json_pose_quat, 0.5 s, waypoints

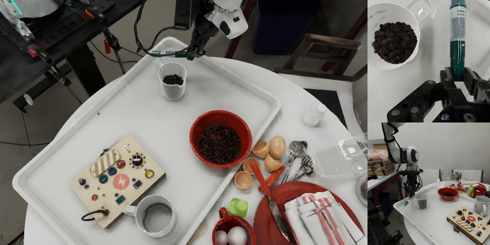R 441 196 75, -30 -20 -93, -61 79 2, 19. Camera 782 -222 659, -31 34 -89, 75 66 -1
{"arm": {"position": [0.441, 0.196, 0.075], "rotation": [0.176, 0.321, -0.929, 0.048], "gripper": 0.019}}

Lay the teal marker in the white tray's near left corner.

{"arm": {"position": [0.457, 0.197, 0.034], "rotation": [0.171, 0.307, -0.935, 0.056], "gripper": 0.000}}
